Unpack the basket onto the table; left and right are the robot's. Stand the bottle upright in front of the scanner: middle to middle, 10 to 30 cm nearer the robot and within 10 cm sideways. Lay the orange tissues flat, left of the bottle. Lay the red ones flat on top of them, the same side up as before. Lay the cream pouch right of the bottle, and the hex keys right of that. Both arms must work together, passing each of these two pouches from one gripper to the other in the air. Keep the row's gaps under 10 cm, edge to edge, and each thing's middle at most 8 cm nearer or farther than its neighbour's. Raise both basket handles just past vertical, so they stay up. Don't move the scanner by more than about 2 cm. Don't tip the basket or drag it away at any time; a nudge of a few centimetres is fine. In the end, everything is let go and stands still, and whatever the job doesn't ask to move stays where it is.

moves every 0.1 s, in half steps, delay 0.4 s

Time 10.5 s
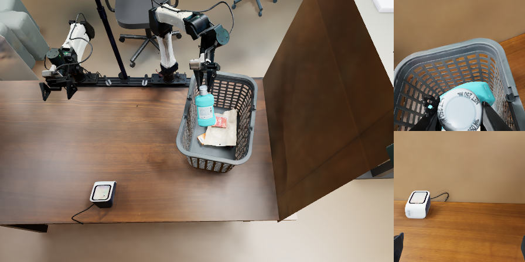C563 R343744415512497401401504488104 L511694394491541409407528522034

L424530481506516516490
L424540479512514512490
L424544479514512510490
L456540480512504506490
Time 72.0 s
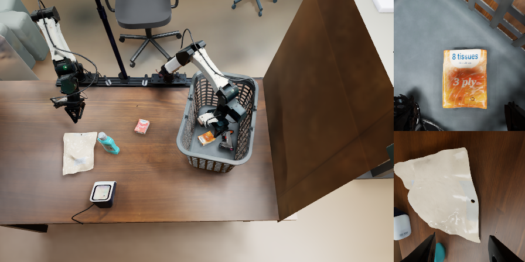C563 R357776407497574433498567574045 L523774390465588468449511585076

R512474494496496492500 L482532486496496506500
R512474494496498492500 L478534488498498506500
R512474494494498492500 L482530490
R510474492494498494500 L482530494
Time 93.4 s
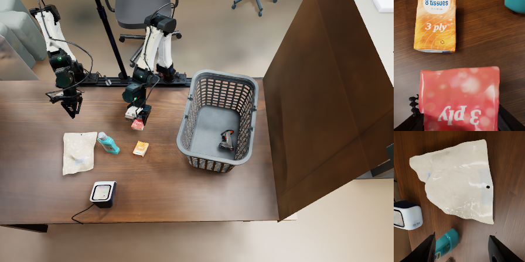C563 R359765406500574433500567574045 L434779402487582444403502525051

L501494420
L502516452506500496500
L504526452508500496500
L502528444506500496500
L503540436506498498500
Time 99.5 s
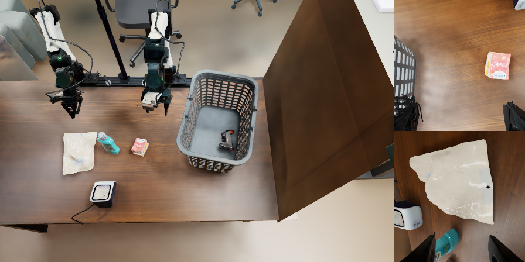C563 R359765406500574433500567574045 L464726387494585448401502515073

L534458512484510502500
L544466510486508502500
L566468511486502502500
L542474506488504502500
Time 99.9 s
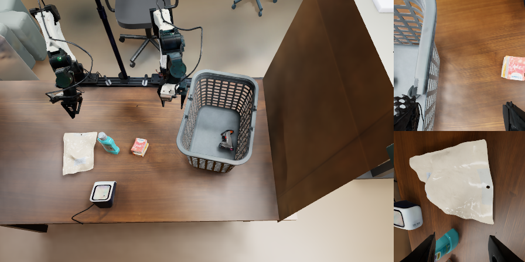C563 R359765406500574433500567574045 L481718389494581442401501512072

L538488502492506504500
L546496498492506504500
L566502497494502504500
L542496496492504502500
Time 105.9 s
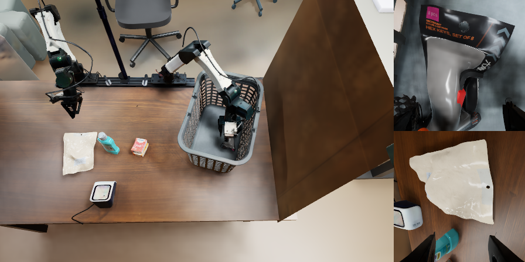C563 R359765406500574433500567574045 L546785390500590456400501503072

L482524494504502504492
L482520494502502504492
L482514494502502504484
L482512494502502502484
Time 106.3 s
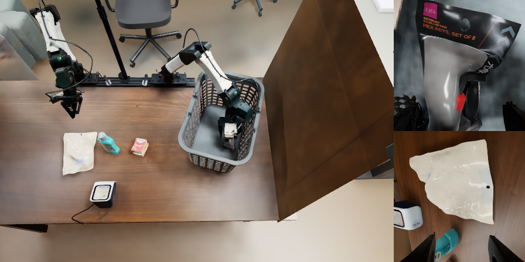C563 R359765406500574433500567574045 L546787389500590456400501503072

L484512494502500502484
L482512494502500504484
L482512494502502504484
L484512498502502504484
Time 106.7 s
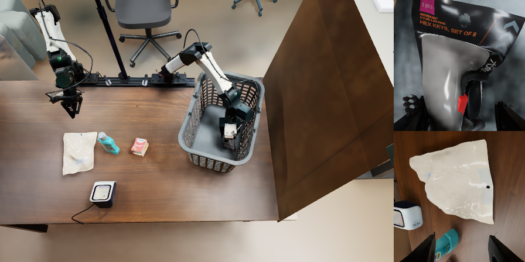C563 R359765406500574433500567574045 L546788389500590457400501503055

L486510500502502502484
L488512502502502504484
L488510502502502504492
L488510502502502504492
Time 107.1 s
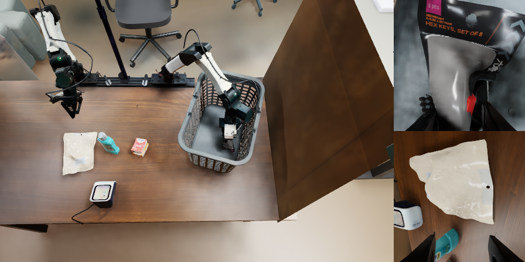C563 R359765406500574433500567574045 L546788388500590457400501502036

L488510502502502504492
L488510502
L488510502
L488510502
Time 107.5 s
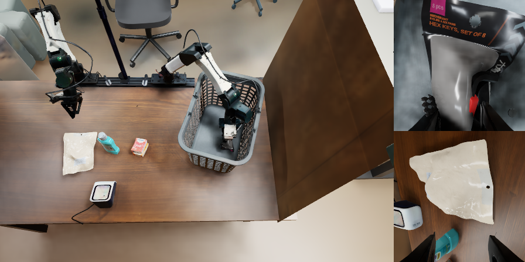C563 R359765406500574433500567574045 L546788388500590456400501502034

L488510502
L488510502
L488510502
L488510502
L488510502
L488510502
L488510502
L488510502
L488510502
L488506502
L488500502
L486488502
L488476500
L488464500
L488452500
L496450498
L504446494494500496490
L512446490492498494490
L514446490492498492490
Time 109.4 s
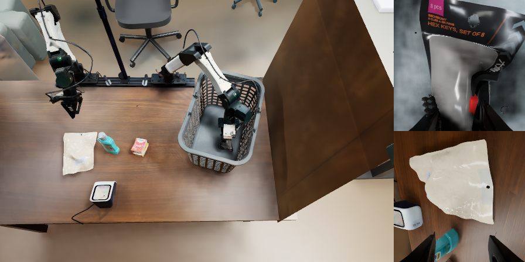C563 R359765406500574433500567574045 L544788389498591458400499503034

L514446490492498492490
L514446490492498492490
L516446490492500492490
L516446490492500490490
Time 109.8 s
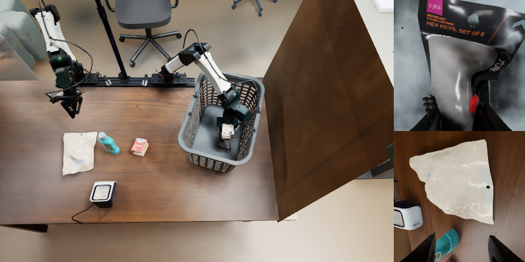C563 R359765406500574433500567574045 L542788390495592460400496504033

L520448486490500488490
L520452486490500490490
L518462488492500492490
L510480494494500496490
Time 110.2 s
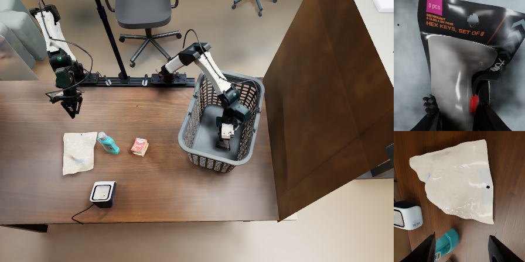C563 R359765406500574433500567574045 L541787390494592462400495503033

hold
L500506504
L500506504
L498506502
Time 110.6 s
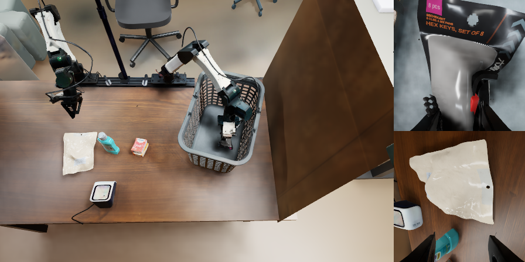C563 R359765406500574433500567574045 L543781388498591458400499503032

L496506500
L496506500
L496506500
L496506502
L496506502
L496506502
L496504502
L498504502
hold
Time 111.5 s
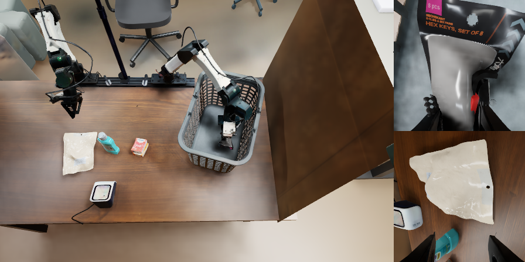C563 R359765406500574433500567574045 L543781388499590457400500503032

hold
hold
L498492502
L498482502
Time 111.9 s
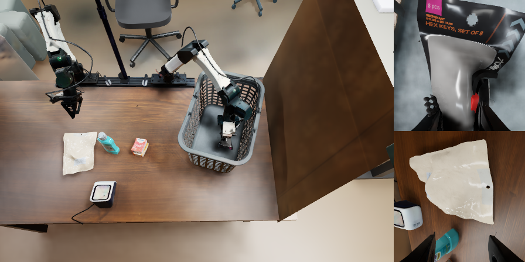C563 R359765406500574433500567574045 L543781388498590457400499503031

L492458502
L488432500498502498490
L490402492492506496490
L494382484488510494490
L492384478486512492490
L486390478484516494490
L478394480484518496490
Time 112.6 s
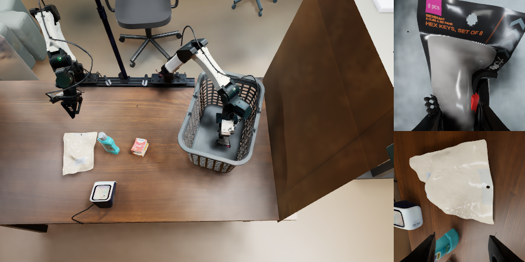C563 R359765406500574433500567574045 L540780391494592460400495503031

L474392478482522496490
L480414478484518494490
L476412478482518494490
L468408482482520498490
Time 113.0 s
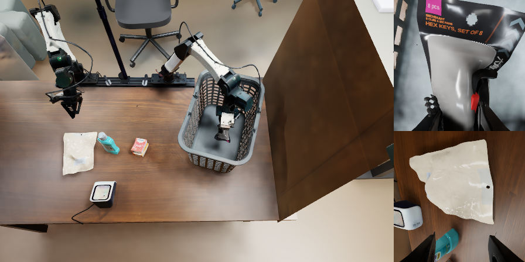C563 R359765406500574433500567574045 L538765390493590458400496508031

L464396482480522498490
L474410480480520494490
L468412482478520494490
L458412486480522496490
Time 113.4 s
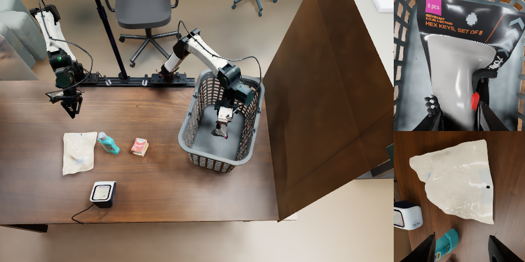C563 R359765406500574433500567574045 L535754389489588453401496516030

L450402488478524498490
L462414486478520496490
L456418488476522494490
L446420492476524496490
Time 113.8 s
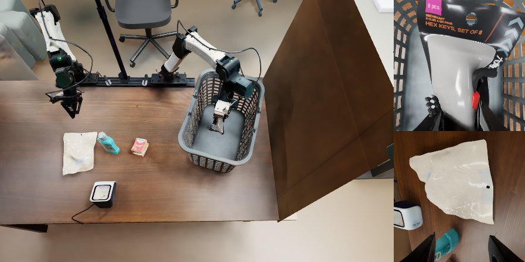C563 R359765406500574433500567574045 L530741388483584449403496526030

L434412495474526498484
L450424494476520496486
R502496500500496502500 L442430496474522496492
R504492500498494502500 L430436501476526498492
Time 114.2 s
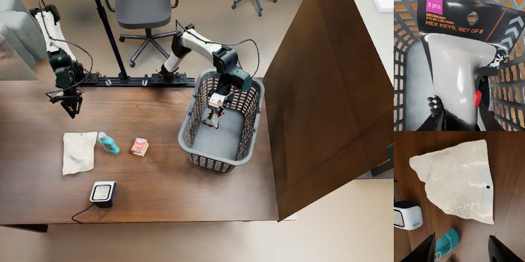C563 R359765406500574433500567574045 L524731388477580444406498535025

R506488500498490502500 L416438503476530500492
R512480500498484504500 L406452505478532500490
R518470500498476504500 L402468507480532502490
R522460496496472504500 L402476509482534502490
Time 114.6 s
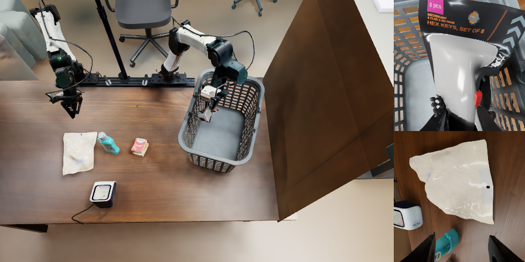C563 R359765406500574433500567574045 L517721388473574438410504544023

R528450494494468502500 L402486507482534502490
R532448496494464504500 L404494505484532500490
R532446496494462504500 L402500507486532500490
R526456496494470504500 L428498505492524500490
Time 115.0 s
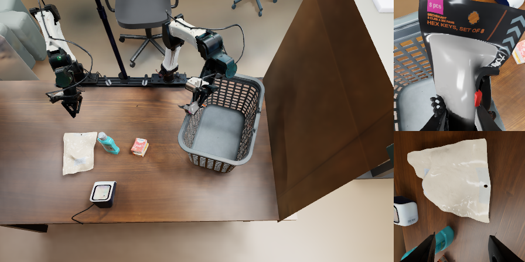C563 R360764407502575434493566574045 L503714390464567436418510556023

R526456496494470502500 L430504505494524500490
R526454498494468504500 L424512503494524500490
R530446498494464504500 L410518505496528500490
R524454496494470502500 L430510507498522502490
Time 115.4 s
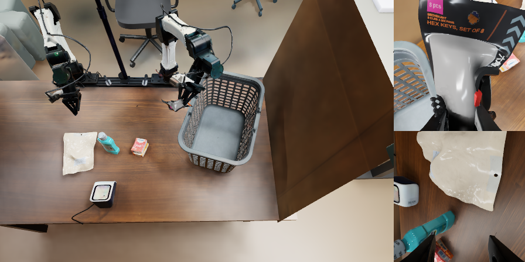C563 R363759407510574434480567572045 L488713391454563437428516568023

R524456496494468502500 L432512507498520500490
R526458498496466504500 L428518505498522500490
R530454498494462504500 L412524507500526498490
R526462496496470504500 L434518505500520498490
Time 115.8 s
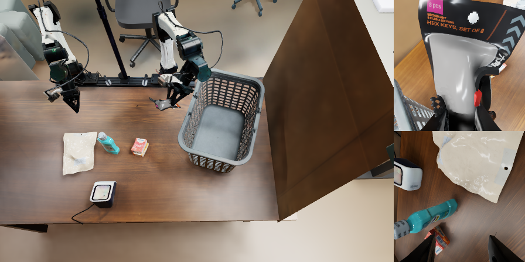C563 R366754407517574435469567568045 L477716392447562442438518576023

R526464498496468504500 L436522507502518498490
R528462500496466504500 L434528505502520496490
R530454498496464504500 L420532507504522496490
R526462498496470502500 L442526504504516496490
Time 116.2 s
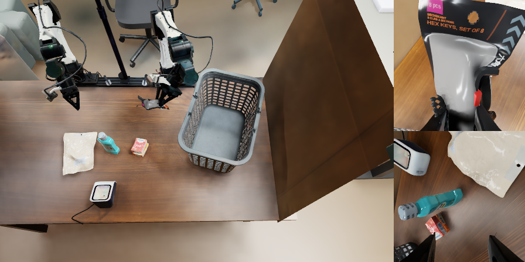C563 R368748407524574437458567561045 L464718393440561448449521583023

R526462496494470502500 L442528506504514496490
R526462500496466504500 L436530505504516494490
R528454500496464504500 L422534509506520494490
R524460498494470502500 L444528506506514494490
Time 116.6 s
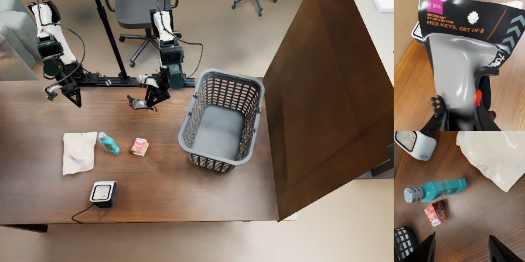C563 R371743407531574441447565555045 L452722394435561456461523589023

R526460498494468502500 L446532504508512494490
R526460500496466504500 L438536503506514494490
R530454498496462504500 L424542503508520492490
R526462498494470500500 L444538502510514494490
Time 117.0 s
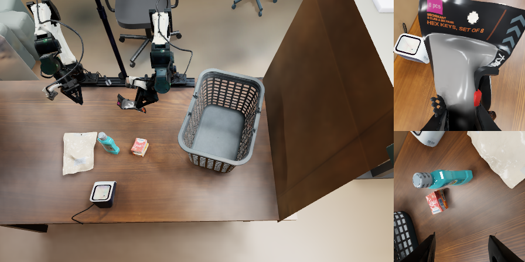C563 R374738407536575445438564546045 L441725395431562463473525593023

R526462498494468500500 L444542498510512492490
R526462502496466502500 L438548495510514492490
R528456498494464502500 L426554499512518492490
R526462498494470500500 L444550496512512492490
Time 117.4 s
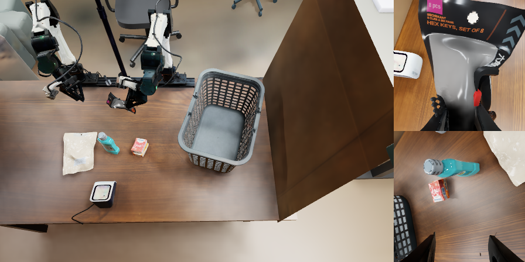C563 R377733408541576450430562537045 L430728397428564471485526595022

R524466500494472500500 L452544496510510492490
R522470502496474500500 L458536494508508492490
R522472500496476500500 L458536494508508492490
R520476498496480498500 L464530492506506492490
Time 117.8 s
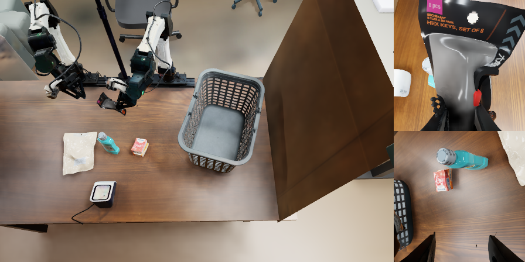C563 R380729408546577456424560526045 L419732398427565480496526596022

R518478500496482498500 L470522490504504494490
R516482502498484498500 L476516486502504496490
R516482502498486498500 L478514486
R516484500498486498500 L478512484502502496490
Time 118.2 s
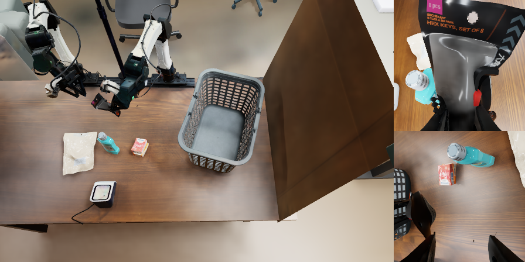C563 R381725407548578460421558518045 L412737399427567486504524597022

R518484502500486496500 L476510486502504496490
R518484502500486496500 L476510486502504496490
R518484502500488496500 L480510486
R516486502498490496500 L484506488
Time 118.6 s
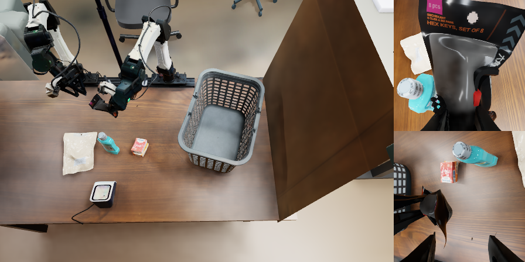C563 R382724407549578461419558514045 L409739400428568489507523597022

R514490502498492496500 L490504486
R514492504500492496500 L492502484
R514492504500492496500 L492502484
R514492502500492496500 L492502484
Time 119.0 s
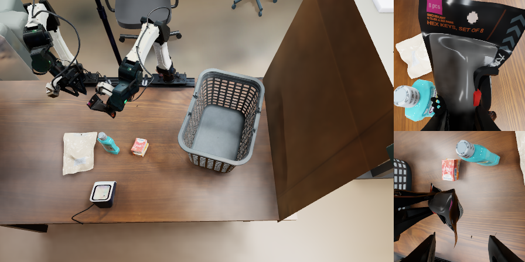C563 R383723407550578463419557511045 L406740400428569492510522597022

R512492502500494496500 L492502484
R508496502 L494504488
R504498502 L496504492
L498500496
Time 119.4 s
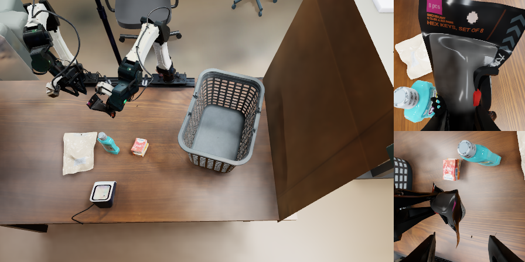C563 R383722407551578463419557510045 L406740400428569492510522597022

hold
hold
hold
hold
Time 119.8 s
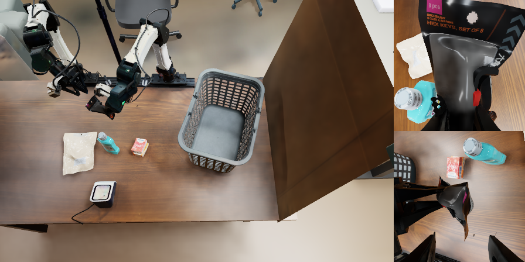C563 R384721407553577464419559508045 L405740398429570491510522597022

R502506498
R506512494502500504500
R512524490504498506500
R516536482504498510500
R508526484500500508500
R506526482498502508494
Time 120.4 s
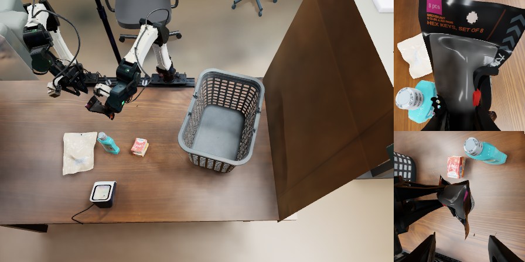C563 R385721407553577465419559508045 L405740398429570491510522597022

R504526484498504508494
R506534484500504508500
R502536486502504508500
R498538490504506508500
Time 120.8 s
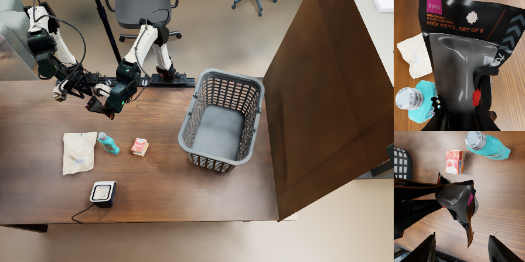C563 R388725407553579469418557507045 L405740398429570491510522597022

R498538492504506508500
R500538492504506506500
R498536492504506506500
R496534494504508506500
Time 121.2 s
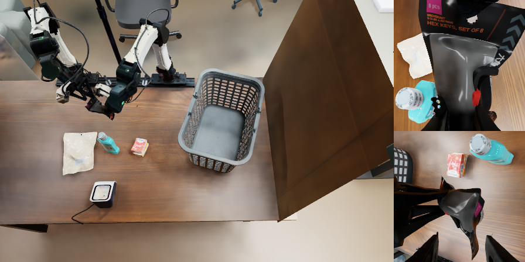C563 R390726404552579468417556505040 L405740398429570491510522597022

R496532494504508506500
R494530494504508506460
R492528496504508504460
R498520498504506500484 L498500504
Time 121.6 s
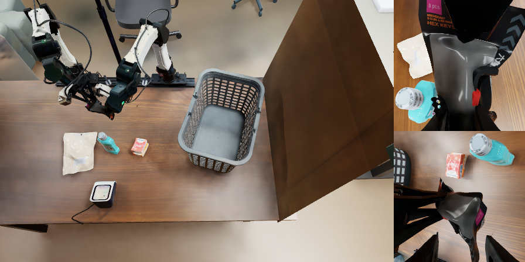C563 R391728404552579468417556504040 L405740398429570491510522597022

R504516502506504498500 L494500506
R502516502506504498500 L494498506
R502516502506504498500 L494498506
R502514502 L494498506
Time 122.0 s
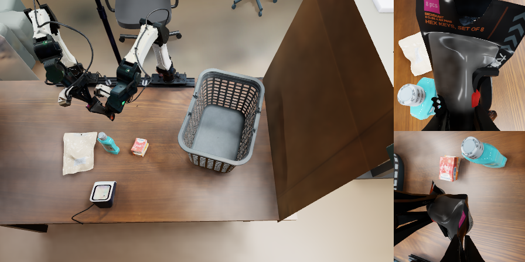C563 R390731403548581467415553506002 L406740397430570490509523597021

R502512504 L494496506
R502510504 L494494508
R502508504 L494494508
R500506504 L492492508
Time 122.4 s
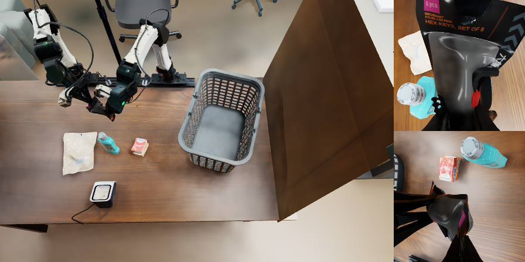C563 R390731402548581467415553506000 L406741397430571490509523597021

R500506504 L494492508
R500506504 L494492508
R500506504 L494492506
R500504502 L494492506
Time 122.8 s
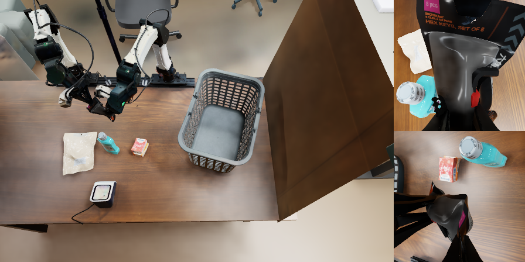C563 R390732402548581467416553508000 L406741397431571490509522597021

L494492506
L494492504
L494492504
L494492504
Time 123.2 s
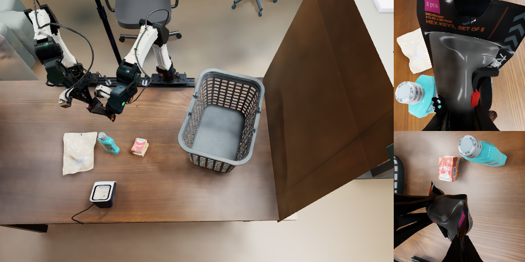C563 R390732402548581467416554509000 L406742397431572490509522597021

L494492504
L494492504
L494492504
L494492504
L494492502
L496492502
L496492502500502502519
L498492502500502502519
R504498498 L508484500498500500537
R500484494492498500500 L544496480494490484525
R488482492490504498500 L572500471494482476519
R478486490490508498500 L590498465492480472507
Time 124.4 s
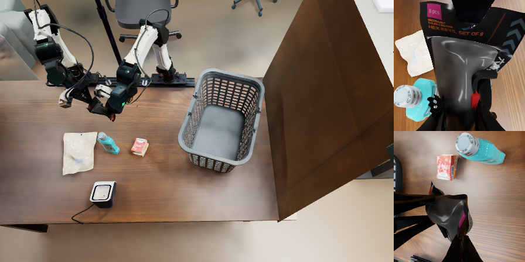C563 R390733403548582468416553510000 L406741398429570492509521597026

R454494486488518494500 L606496451486470466500
R434498485488528490500 L608496443482466462500
R414500483488538486500 L607510437482458456493
R412502483490542484500 L609524429484450452493
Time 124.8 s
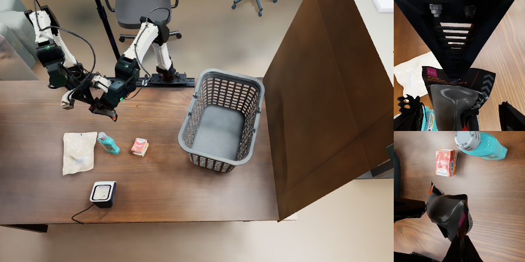C563 R391735403549582471416553510000 L402732404421561499514519597067

R430502487492534486500 L601540431488450452500
R432508487494534486500 L605542425488444450494
R428512483494536484500 L609542425490440448494
R432510485496536486500 L609546429494442450500
